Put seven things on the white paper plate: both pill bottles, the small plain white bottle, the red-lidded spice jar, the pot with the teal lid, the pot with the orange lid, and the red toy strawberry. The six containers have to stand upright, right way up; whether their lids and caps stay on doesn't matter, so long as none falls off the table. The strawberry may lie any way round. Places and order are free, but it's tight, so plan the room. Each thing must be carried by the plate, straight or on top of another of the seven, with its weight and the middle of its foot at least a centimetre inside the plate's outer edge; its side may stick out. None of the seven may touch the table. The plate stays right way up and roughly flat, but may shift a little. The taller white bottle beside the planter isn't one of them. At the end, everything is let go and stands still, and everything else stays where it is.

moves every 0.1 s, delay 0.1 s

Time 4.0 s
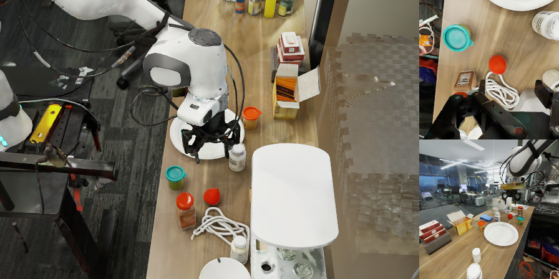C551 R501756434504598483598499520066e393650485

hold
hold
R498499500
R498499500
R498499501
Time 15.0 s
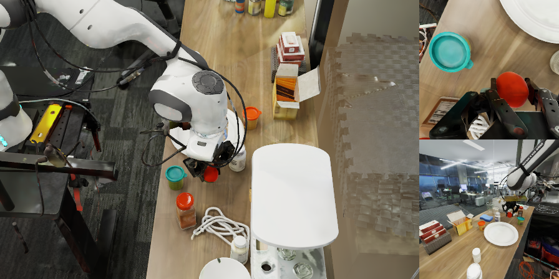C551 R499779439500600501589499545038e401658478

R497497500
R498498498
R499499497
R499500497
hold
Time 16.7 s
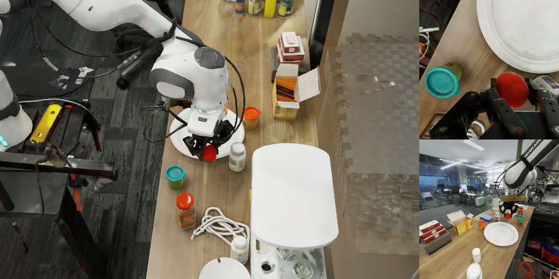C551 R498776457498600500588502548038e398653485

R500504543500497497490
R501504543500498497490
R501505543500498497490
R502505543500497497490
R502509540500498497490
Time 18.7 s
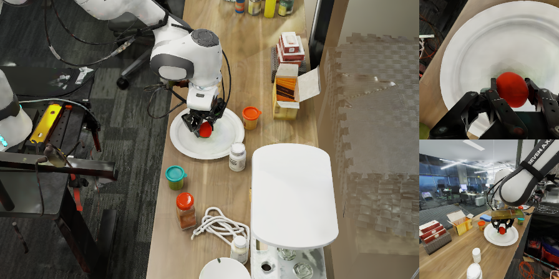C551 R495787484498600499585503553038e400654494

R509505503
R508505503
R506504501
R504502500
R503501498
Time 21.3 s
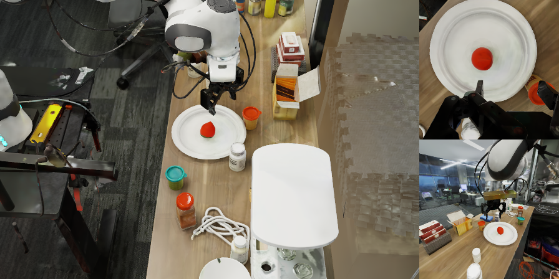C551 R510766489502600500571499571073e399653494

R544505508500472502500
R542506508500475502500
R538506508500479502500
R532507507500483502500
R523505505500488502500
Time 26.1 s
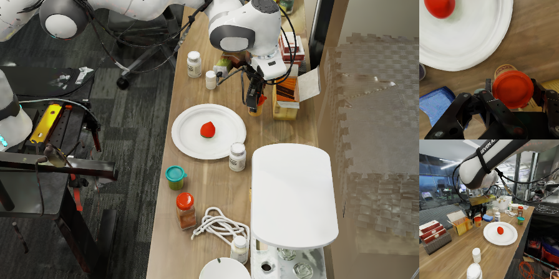C551 R534773498500600500538500592052e417677496

R497496500
R497497500
R497498500
R497500500
R497501500
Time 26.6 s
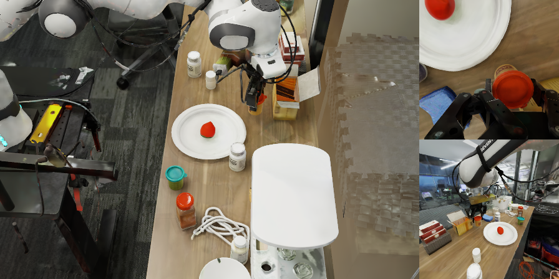C551 R534772498500600500540500592052e417676496

R498501500
hold
hold
hold
hold
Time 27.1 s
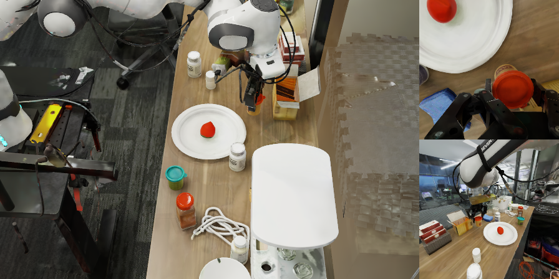C551 R533772498500600500540500592052e416675495

hold
R492498491
R482496480
R474494471
R468492466
R465490465
R463490466
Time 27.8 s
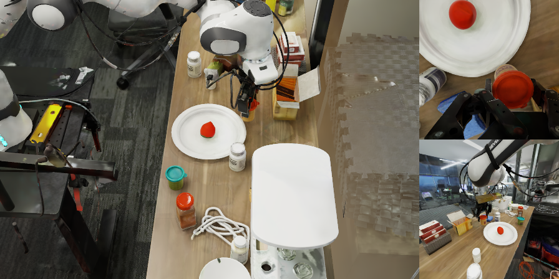C551 R526770488499600499542501591052e411668493

R463491468501497499490
R463491469501497499490
R463496470501497499490
R464500471501497499490
R469512478501496499490
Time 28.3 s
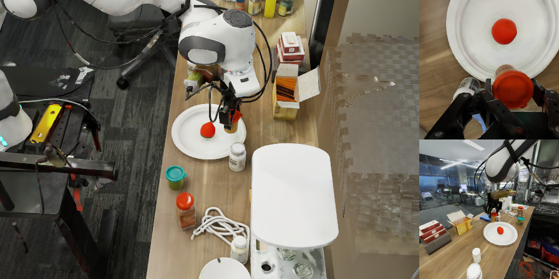C551 R514768476499600499543502590052e404659489

R475520485501496498490
R483521493501496498490
R490521498501496498490
R496518500501496498490
R500515500501497498490
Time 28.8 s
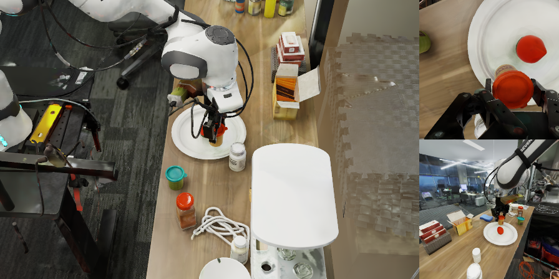C551 R504775471498600499542502591052e400655488

R502513500501497498490
R504511499501497498490
R506511499501497498490
R507511499501497498490
R508512500501496498490
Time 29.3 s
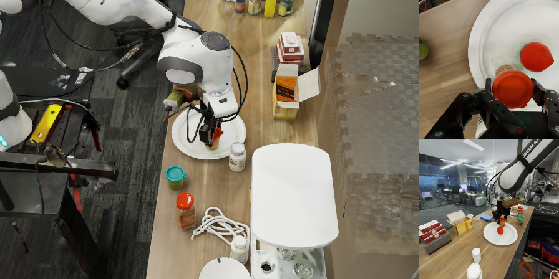C551 R502779471498600499543502590052e400655488

R509513500501496498490
R510511500501496498490
R510509499501497498490
R511507499501497498490
R511505499501497498490
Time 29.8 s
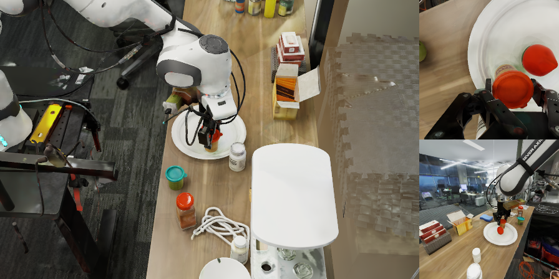C551 R501781471498600499542501591052e400655487

R511505499501497498490
R510505500501497498490
R509505500501497499490
R508503501
R507501502
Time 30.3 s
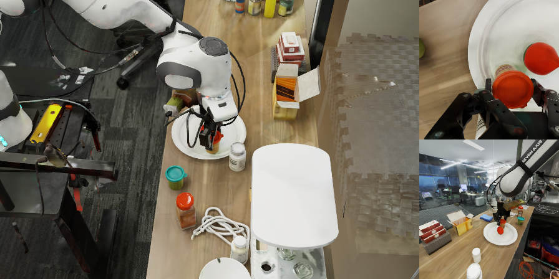C551 R502782470500600499541501591052e401656487

R506500502
R503500501
hold
hold
R497500500
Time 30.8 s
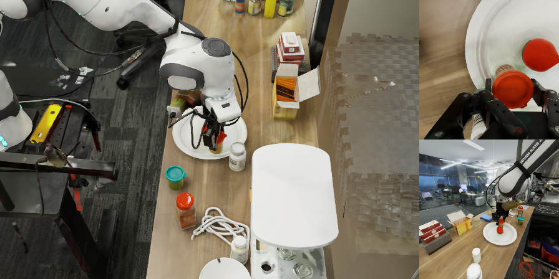C551 R504782471501600500540500592052e402657486

R497500500
R497500500
R497500500
R497500500
R497500500
R497500500
R498500500
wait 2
R499501500500500500514
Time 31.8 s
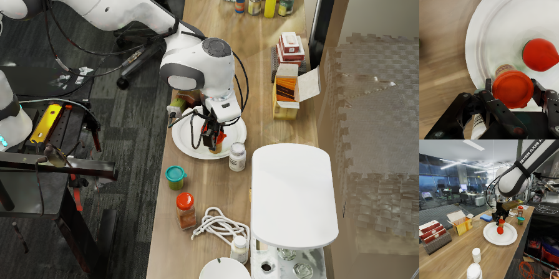C551 R504782471500600500540500592052e402657486

R499502500500500500513
R499501500500500500513
R500501500500500500509
R500484500
R501469500
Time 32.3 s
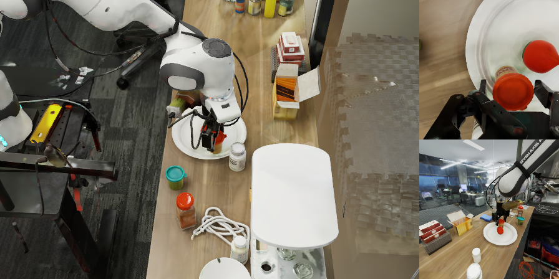C551 R503783471499600500540500592065e401656487

R501449500500500499509
R500434500500500499509
R493437493500499499507
R486446487500497499500
R478470479500494499500
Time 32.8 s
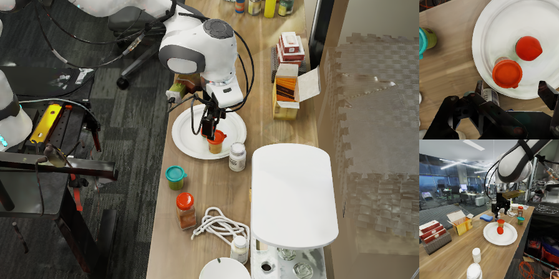C551 R504766470499600500539500592074e397652487

R472490473500492499500
R467506471500490500500
R467513471500490499500
R470515471500489498500
R471514472500489497500
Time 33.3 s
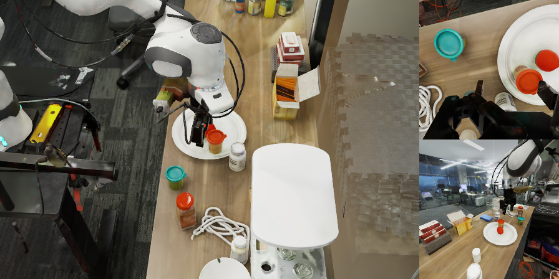C551 R494764459497600501529500596073e391648484

R472513472499489496500
R472511471499489496500
R473510473499490496500
R476507476499491496500
R480505480499492496500
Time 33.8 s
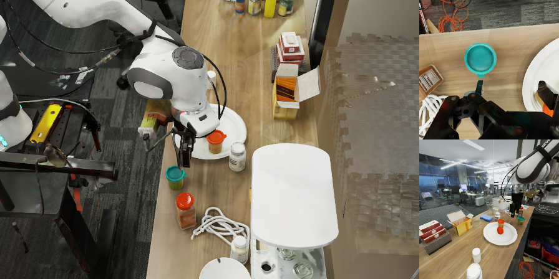C551 R484771449497600501515499599073e388647481

R487501488499495496500
R490500490499496496500
R492499492499497496500
R492499491499497496500
R493499491498498496500
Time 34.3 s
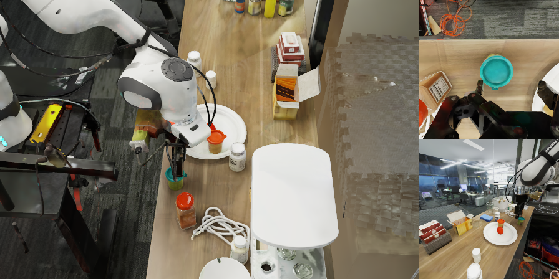C551 R479774444497600502509499600073e386646479

R493499490498498496500
R493499491498498496500
R493499491498498497500
R494498492499499497500
R497497494498499497500
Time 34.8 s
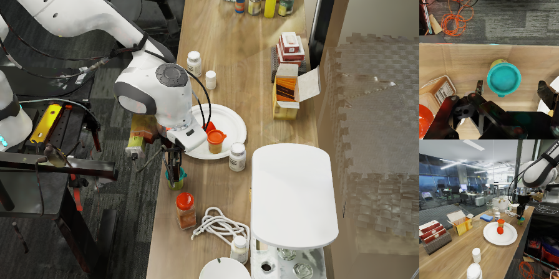C551 R477776441497600501506499600073e386646479

R498496495498500496500
R500496497498500496500
R500495497498500496500
R500495497498500497500
R500495497498500497500
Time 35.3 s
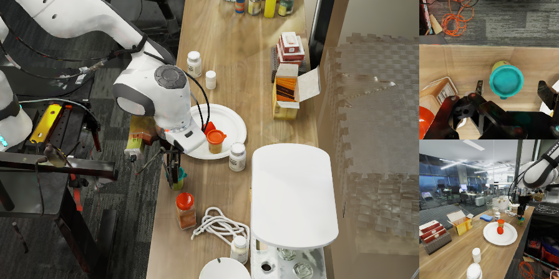C551 R476776441497600501506499600073e386646479

R499495498
R498497499
R499498500
hold
hold
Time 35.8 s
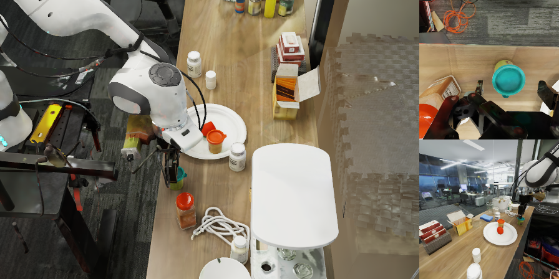C551 R476774440500600500506500600073e384645479

hold
hold
hold
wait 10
R503511499
R506521497
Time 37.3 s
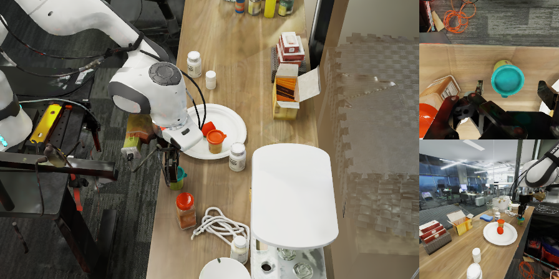C551 R476775440500600500506500600073e384645479

R507524497
R508525496
R507518497500500499460
R506511497500500499460
R505505498500500499460
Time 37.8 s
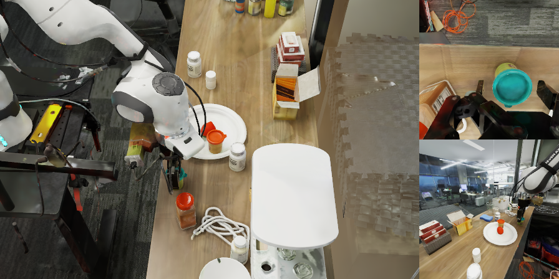C551 R477783440499600500506500600063e389648478

R504501498501500499460
R504499498501500499460
R503499499501500500460
R500494502501500500460
R497489505501500500460
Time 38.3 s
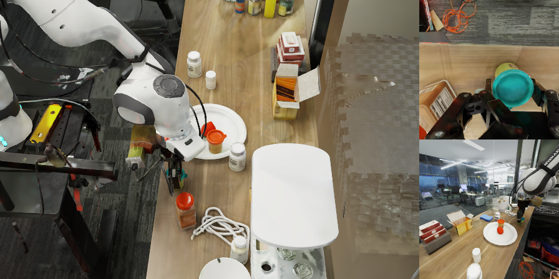C551 R477783439500600499506501600051e389648478

R501472512
R506454520
R505457520
R501466516
R496481511
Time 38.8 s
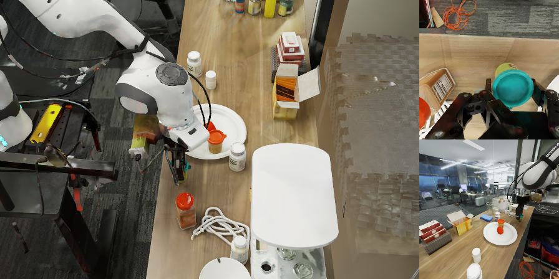C551 R480775442501600499504501600051e387647479

R493491507
R493496506501502501490
R493496506
R494495506
R495495505
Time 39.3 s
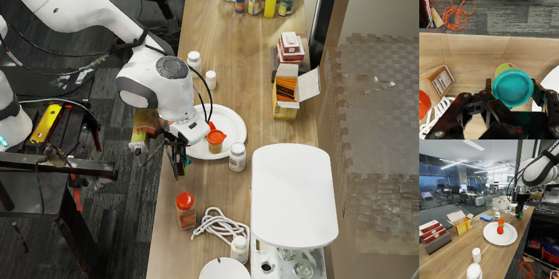C551 R480773443500600499505501600051e385645480

R496495504
R497497502
hold
hold
hold
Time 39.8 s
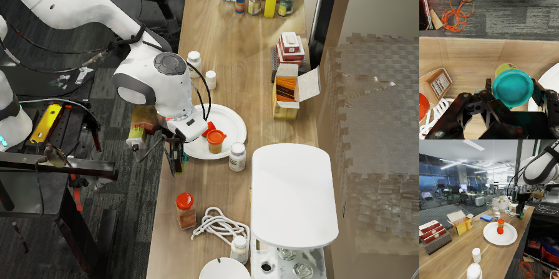C551 R479771445500600500506500600051e384644481

R502501499
R502501499
R502501499
R502501499
R502501499
R502501499
R502501499
R502501499
R502501499
R502501499
R502501499
R502501499
R506491509
R510481518500498500490
R515480530500496500490
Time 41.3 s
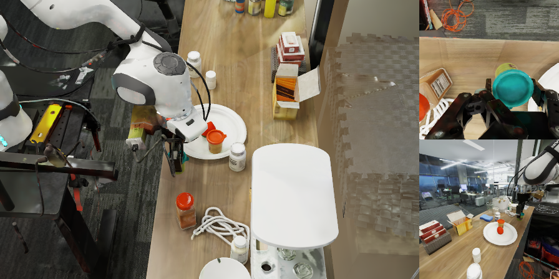C551 R479771445500600500505500600051e383644481

R515480539500494501490
R514484544500493502490
R513487545499493502490
R513489544499492502490
R513490542499492502490
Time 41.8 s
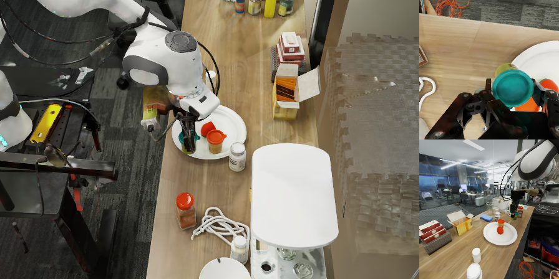C551 R487766460502600501496499600051e384644484

R513490541498492503490
R514491540498492503490
R515492539498492503490
R517494539498491502490
R517496538497491502490
